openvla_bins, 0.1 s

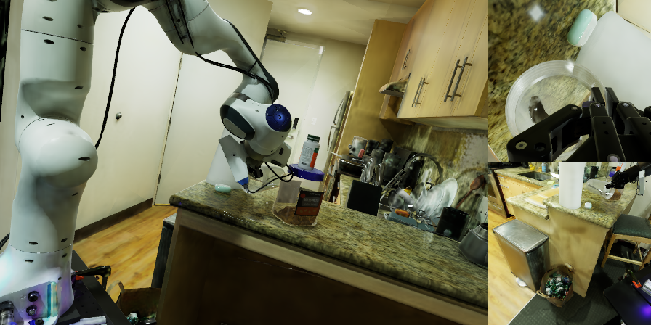R 5 15 1086, -21 34 91, -36 -90 25, 8. Camera 344, 22 -96 -19

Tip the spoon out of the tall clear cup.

128 134 126 132 125 115 0
